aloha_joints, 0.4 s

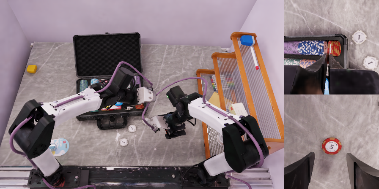R joints 26 85 48 -51 -21 -85, 197 -176 45, -12 34 -93, 93 36 1, 54. L joints -45 97 68 -16 19 42, 299 -29 132, 26 -70 -67, -95 -6 -30, 3. Camera -166 1 953, 52 -5 -86, -1 -100 5
[-0.778, 1.694, 1.182, -0.283, 0.328, 0.741, 0.03, 0.461, 1.479, 0.834, -0.887, -0.374, -1.478, 0.62]

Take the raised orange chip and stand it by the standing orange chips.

[-0.778, 1.716, 1.175, -0.258, 0.304, 0.726, 0.00, 0.461, 1.479, 0.834, -0.887, -0.374, -1.478, 0.62]
